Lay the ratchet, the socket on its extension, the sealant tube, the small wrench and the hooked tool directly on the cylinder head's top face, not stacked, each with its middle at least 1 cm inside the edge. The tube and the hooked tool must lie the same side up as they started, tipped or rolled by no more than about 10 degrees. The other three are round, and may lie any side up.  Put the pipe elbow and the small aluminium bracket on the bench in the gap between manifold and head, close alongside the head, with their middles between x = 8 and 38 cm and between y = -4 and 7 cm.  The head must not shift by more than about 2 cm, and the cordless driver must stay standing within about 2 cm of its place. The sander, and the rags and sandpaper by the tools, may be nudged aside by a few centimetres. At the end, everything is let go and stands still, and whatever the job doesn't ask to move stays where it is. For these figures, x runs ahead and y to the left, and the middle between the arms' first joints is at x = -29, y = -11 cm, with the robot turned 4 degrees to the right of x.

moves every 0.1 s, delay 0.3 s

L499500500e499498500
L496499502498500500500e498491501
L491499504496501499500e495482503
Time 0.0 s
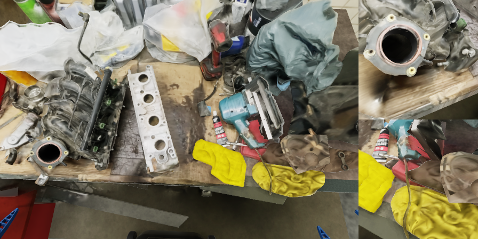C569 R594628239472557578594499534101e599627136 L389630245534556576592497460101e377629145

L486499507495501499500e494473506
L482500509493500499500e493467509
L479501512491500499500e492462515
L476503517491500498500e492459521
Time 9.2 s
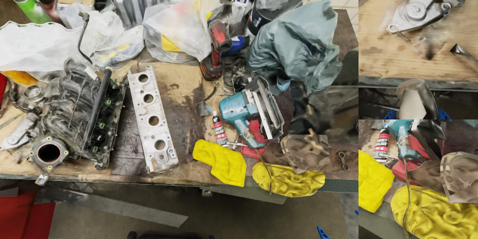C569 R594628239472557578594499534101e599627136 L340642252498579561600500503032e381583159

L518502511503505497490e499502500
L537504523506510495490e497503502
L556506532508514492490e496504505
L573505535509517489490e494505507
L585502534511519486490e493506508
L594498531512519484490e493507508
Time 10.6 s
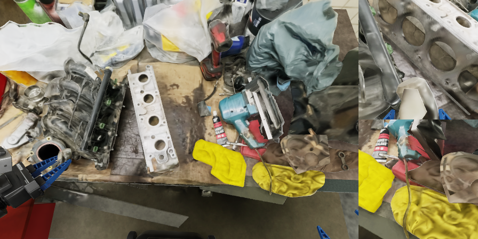C569 R594628239472557578594499534101e599627136 L428638273567535566574460446032e375588166

L542498484497505492490e497504508
L530499487498503494490e498503506
L518499492499502497490e499502504
L508500497e499501502
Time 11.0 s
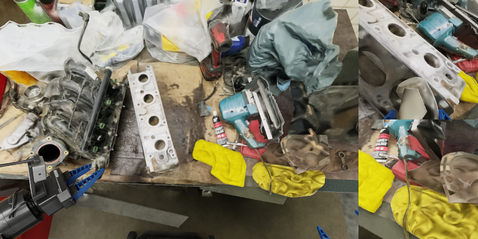C569 R594628239472557578594499534101e599627136 L450636266576526560563448442032e374590169

L503499500
hold
hold
hold
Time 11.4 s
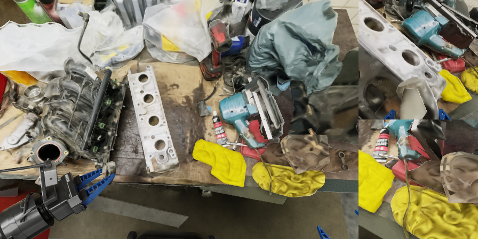C569 R594628239472557578594499534101e599627136 L454636265577524558561446442032e373591170

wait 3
L500501502e499501502
L499504510499498500490e497503508
L498508521499495501490e495505517
L499513529498493502490e495507525
L501520533495492504490e495509533
L504528533493492506490e496510538
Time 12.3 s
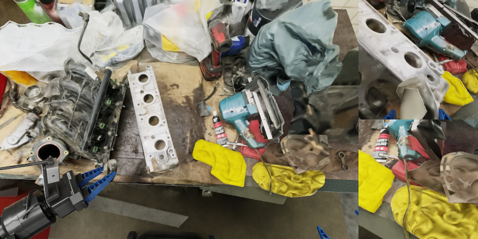C569 R594628239472557578594499534101e599627136 L454637269575525561563446444032e372592175

L508534530491493508490e499511543
L511542523488495510490e502511545
L514545514487498512490e506511546
L516548504485501513490e509510545
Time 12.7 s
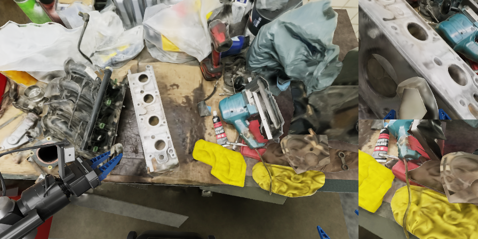C569 R594628239472557578594499534101e599627136 L455649282565538566574447458032e372596189

L517547494484503514490e512510542
L517544486485504514490e514508539
L516537481486506513490e515507534
L512530480488507512490e514505527
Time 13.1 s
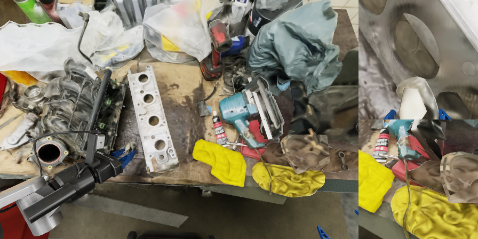C569 R594628239472557578594499534101e599627136 L461669284554563555584455469031e375600207

L508521484491505509490e511504520
L505511490495503505490e507502511
L502504497e503501504
hold
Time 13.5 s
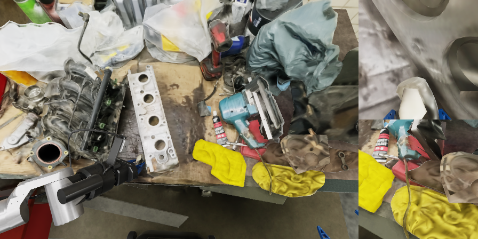C569 R594628239472557578594499534101e599627136 L466682276546580539588465469031e380602218

hold
hold
hold
L499502500
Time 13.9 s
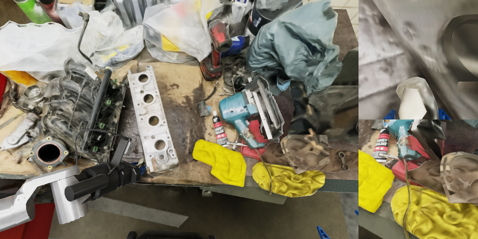C569 R594628239472557578594499534101e599627136 L466683275545581537588466468031e381603220

L499504500
L500505500
L500504500
L500504500
L500505500
L500505499
L500500500
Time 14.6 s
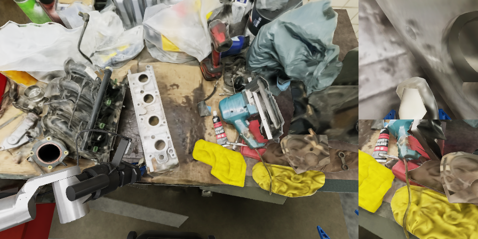C569 R594628239472557578594499534101e599627136 L466685276545581537588466468031e381603220

L500500500
hold
hold
hold
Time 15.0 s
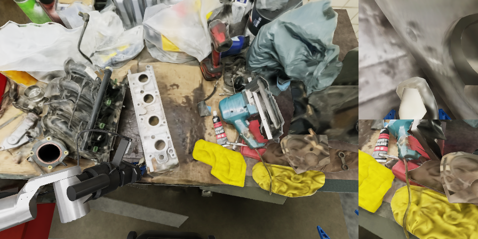C569 R594628239472557578594499534101e599627136 L466685276545581537588465468031e381603221

L500500500501500500514
L500500500501500500508
L500501499500500500506
hold
hold
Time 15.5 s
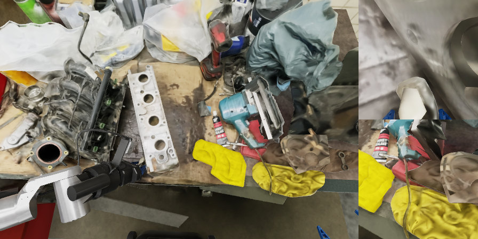C569 R594628239472557578594499534101e599627136 L467685276545581538588466468040e381603221

hold
hold
hold
L498487499
L497473498
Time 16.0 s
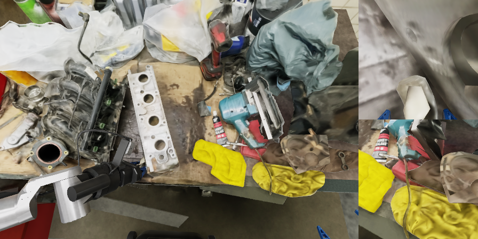C569 R594628239472557578594499534101e599627136 L466685276545581538588466468039e381603220

L490454501504495504500
L484445502506490508500
L482439502508489509500
L481439502508489510500
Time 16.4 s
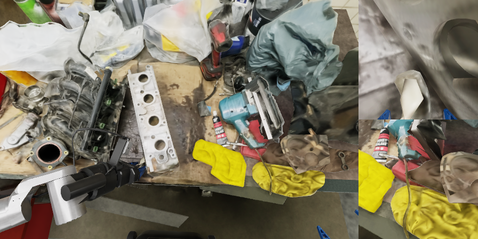C569 R594628239472557578594499534101e599627136 L464676275541582539590468471039e380599217

L476443501507490509500
L471447500507491508500
L463450500507490508500
L461452500506490508500
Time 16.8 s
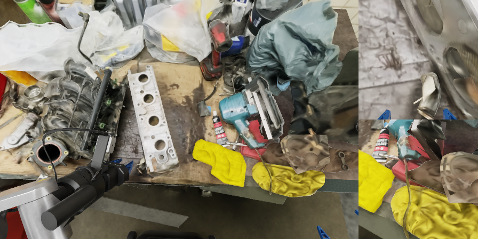C569 R594628239472557578594499534101e599627136 L455654275522583551597483485039e380591211

L459454500506490508500
L459454499506491507500e497492480
L477471499504495504500e499494486
L494488500502498501500
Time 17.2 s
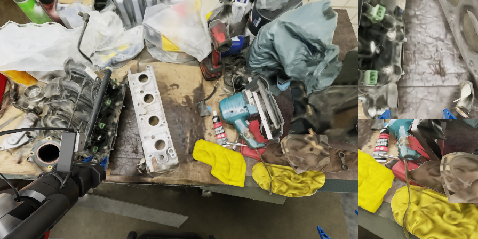C569 R594628239472557578594499534101e599627136 L438636274504581559600497498039e379587204

hold
hold
hold
L497499501501499500500e499501498
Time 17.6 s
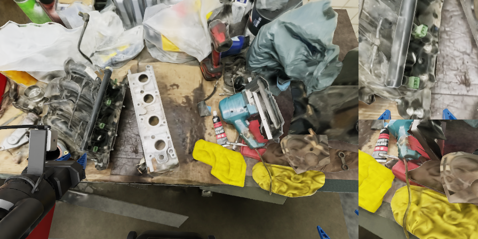C569 R594628239472557578594499534101e599627136 L432629274498579562600500503039e378586200

L487499504502496500500e497502494
L472499507503492501500e494505489
L458498508505488501500e491508484
L447500508506485501500e489512480
L438503505506483501500e488516477
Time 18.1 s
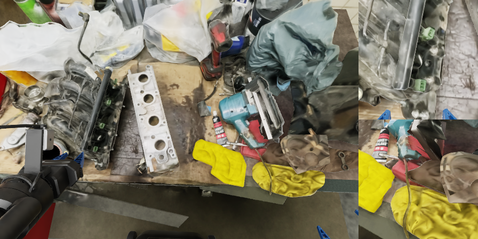C569 R594628239472557578594499534101e599627136 L427628276494577563600501509039e377587198

L432508501505481501500e487520476
L428514496504480500500e487525476
L431520492504480498500e487532476
L436527489504481497500e488537478
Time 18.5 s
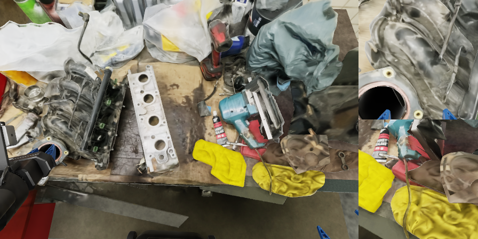C569 R594628239472557578594499534101e599627136 L402629279477571566595501532039e372594189

L443536486502482497500e491540481
L453543485501484496500e493543484
L465548486500487495500e496545487
L476551488500489494500e499545491
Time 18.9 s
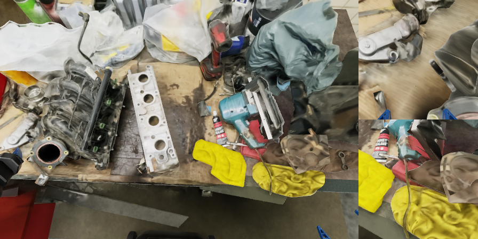C569 R594628239472557578594499534101e599627136 L374640275460569561582497558039e368607181

L487552491499491494500e502544496
L498550494499493494500e504542500
L506545498499496495500e506538502
L510539500499498496500e506533503
